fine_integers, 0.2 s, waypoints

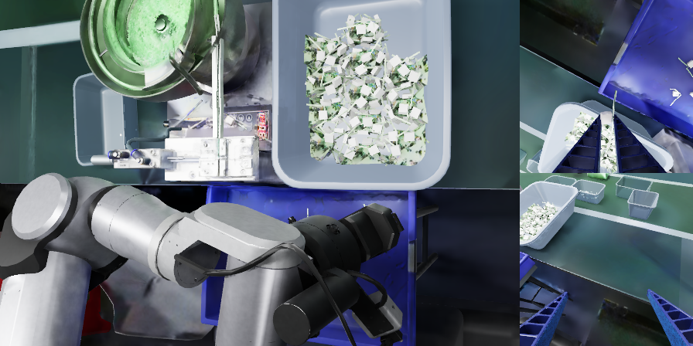R 231 -410 199, 73 32 -60, 39 -92 -2, 103. L 247 -46 140, 10 -18 -98, -45 87 -21, 17. Camera 301 -201 856, 2 41 -91, 1 -91 -41
23089,-40993,19946,-25976,-5191,-12932,10340,24679,-4596,13985,-7302,29805,-3126,1706

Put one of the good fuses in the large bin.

23089,-40993,19946,-25976,-5191,-12932,10340,29183,-6978,13528,-9336,29001,-4500,0
